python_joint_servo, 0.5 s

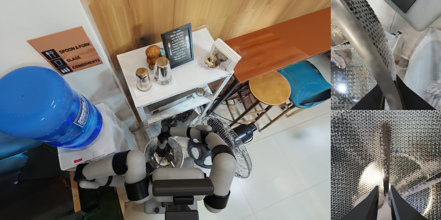R joints -37 3 -90 -68 -44 -52 -73, 165 32 -545, -39 -26 -88, -54 84 -1, 15. L joints -19 69 -109 -116 -77 43 -16, 97 154 -544, 35 -20 -91, -54 75 -38, 11. Camera 36 56 680, 36 -2 -93, -3 -100 1
right.servo_j([-0.650, 0.053, -1.579, -1.181, -0.775, -0.914, -1.274])
right.gripper.move(0.015)
left.servo_j([-0.337, 1.205, -1.910, -2.020, -1.345, 0.747, -0.284])
left.gripper.move(0.011)

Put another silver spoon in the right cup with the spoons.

right.servo_j([-0.608, 0.027, -1.563, -1.112, -0.837, -0.939, -1.239])
right.gripper.move(0.016)
left.gripper.move(0.000)
